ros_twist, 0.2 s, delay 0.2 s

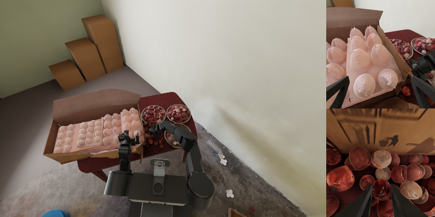R 501 119 37, -5 59 -81, 95 28 14, 30. L 364 247 284, 93 2 -36, 3 -100 1, 99. Camera -110 -20 1204, 63 4 -78, 7 -100 1

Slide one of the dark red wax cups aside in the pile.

right_twist: {linear: {x: 0.000, y: -0.023, z: -0.003}, angular: {x: 0.00, y: 0.00, z: 0.00}}
right_gripper: {position: 0.025}
left_twist: {linear: {x: 0.000, y: 0.000, z: 0.000}, angular: {x: 0.00, y: 0.00, z: 0.00}}
left_gripper: {position: 0.099}
